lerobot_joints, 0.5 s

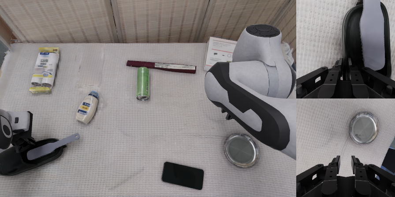R joints -2 4 1 -128 -4 118 29, 470 -265 182, -24 -5 -97, -92 -30 24, 24. L joints 24 16 6 -139 -2 149 64, 397 481 38, -10 -5 -99, -97 -21 11, 9. Camera 226 -1 861, 40 1 -92, 0 -100 -1
{"right_j1.pos": -1.8, "right_j2.pos": 3.9, "right_j3.pos": 1.5, "right_j4.pos": -127.9, "right_j5.pos": -3.7, "right_j6.pos": 118.3, "right_j7.pos": 28.9, "right_grip.pos": 28, "left_j1.pos": 23.7, "left_j2.pos": 16.0, "left_j3.pos": 5.8, "left_j4.pos": -139.5, "left_j5.pos": -1.9, "left_j6.pos": 148.9, "left_j7.pos": 63.8, "left_grip.pos": 11}

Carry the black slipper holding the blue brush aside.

{"right_j1.pos": -1.8, "right_j2.pos": 3.9, "right_j3.pos": 1.5, "right_j4.pos": -127.9, "right_j5.pos": -3.7, "right_j6.pos": 118.3, "right_j7.pos": 28.9, "right_grip.pos": 29, "left_j1.pos": 23.7, "left_j2.pos": 16.0, "left_j3.pos": 5.9, "left_j4.pos": -139.5, "left_j5.pos": -1.0, "left_j6.pos": 149.0, "left_j7.pos": 63.6, "left_grip.pos": 0}
